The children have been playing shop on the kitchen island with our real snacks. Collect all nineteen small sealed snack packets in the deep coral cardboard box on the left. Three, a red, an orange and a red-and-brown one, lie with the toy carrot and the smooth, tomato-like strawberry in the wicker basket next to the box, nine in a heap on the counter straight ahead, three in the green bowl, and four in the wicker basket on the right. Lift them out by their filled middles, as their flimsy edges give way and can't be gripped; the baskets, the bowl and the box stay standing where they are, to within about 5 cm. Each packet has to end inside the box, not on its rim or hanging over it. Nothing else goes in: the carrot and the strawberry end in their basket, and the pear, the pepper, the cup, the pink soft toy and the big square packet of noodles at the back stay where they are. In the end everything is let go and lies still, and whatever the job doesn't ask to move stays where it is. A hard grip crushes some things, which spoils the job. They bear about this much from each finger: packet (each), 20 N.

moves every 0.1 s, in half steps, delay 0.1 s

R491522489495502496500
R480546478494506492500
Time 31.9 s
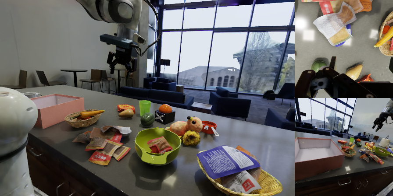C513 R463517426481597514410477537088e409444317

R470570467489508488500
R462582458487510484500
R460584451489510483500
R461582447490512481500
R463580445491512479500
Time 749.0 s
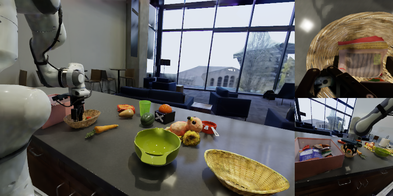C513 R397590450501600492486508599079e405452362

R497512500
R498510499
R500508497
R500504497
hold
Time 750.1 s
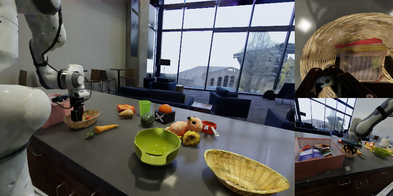C513 R397592450501600494486506599073e405452362

hold
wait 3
R502498501500500500506
R500496503500500500506
R500496503500500500505
R500498503
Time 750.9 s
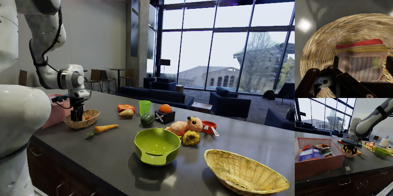C513 R397592450501600494486506599079e405452362

R500496503500500500493
R500496503500500500493
R500496503500500500494
R500496503
hold
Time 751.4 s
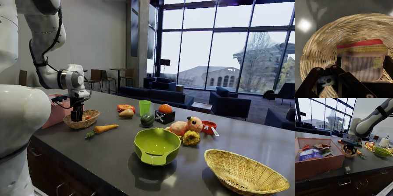C513 R397591450501600494486506599072e405452362

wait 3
R501500498500500500505
R501502498500500500505
hold
hold
R501502498500500500494
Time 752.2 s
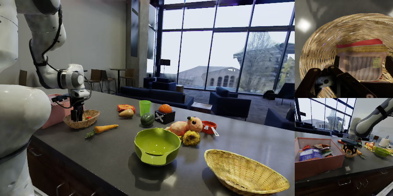C513 R397591450501600494486506599077e405452362

R501502498500498500494
R501502498500498500495
hold
hold
hold
R501502498500500500505
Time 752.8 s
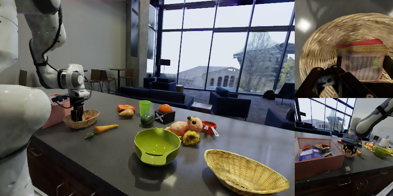C513 R397591450501600494485506599071e405452362

R501500498500500500505
R501502498500500500505
hold
R500502500500500500494
R500500500500500500494
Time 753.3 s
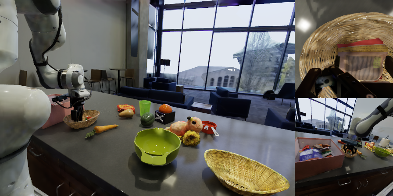C513 R397591450501600494485506599075e405452362

R500500500500500500495
hold
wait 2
R500502500500500500505
R500502500500500500505
R500502500500500500505
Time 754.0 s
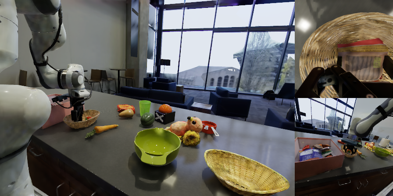C513 R397591450501600494485506599074e405452362

R500500500
R500500500500500500494
R500500500500500500494
R500500500500500500495
hold
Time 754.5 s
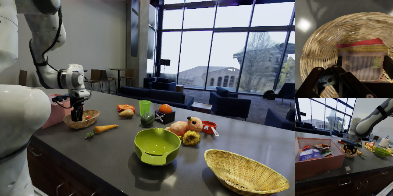C513 R397591450501600494485506599069e405452362

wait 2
R500500500500500500506
R500500500500500500506
R500500500500500500505
hold
R500500500500500500493
